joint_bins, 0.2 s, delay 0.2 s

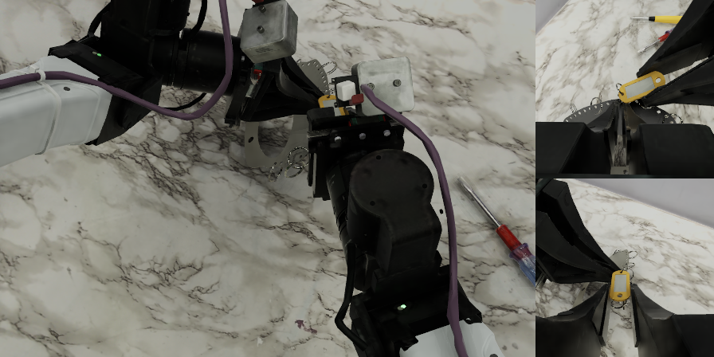R joints 41 116 70 34 10 1, 459 52 136, 85 49 -21, 51 -86 1, 20. L joints -11 121 76 20 59 20, 483 81 112, 31 -92 -23, -95 -32 1, 2. Camera 134 -4 755, 36 14 -92, 37 -93 0

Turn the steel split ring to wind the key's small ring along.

128 128 128 128 128 128 0 128 128 128 128 128 128 0
